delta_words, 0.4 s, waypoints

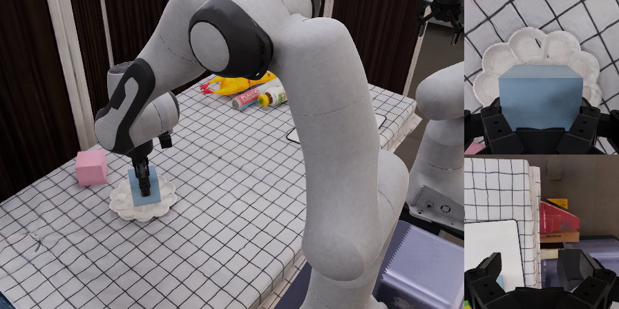R 584 533 1216, 0 100 0, 78 0 -63, 85. L -226 776 869, 0 100 0, 28 0 -96, 64. Camera 840, 0 62 79, 100 0 0

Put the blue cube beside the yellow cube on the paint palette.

R right 0 tipaway 0 L left 5 down 9 tipaway 0 close 41
